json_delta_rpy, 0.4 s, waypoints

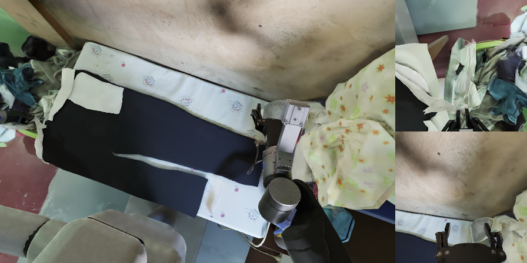R 470 -219 395, 81 13 -57, 14 -99 -2, 70. L 247 620 26, 26 -3 -96, 12 99 0, 9. Camera 245 -93 1052, 17 6 -98, 34 -94 0

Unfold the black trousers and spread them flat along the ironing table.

{"left": {"position": {"x": 0.6, "y": -20.3, "z": 0.8}, "rotation": {"roll": -0.1, "pitch": 0.1, "yaw": -0.1}, "grip": 0.00}}
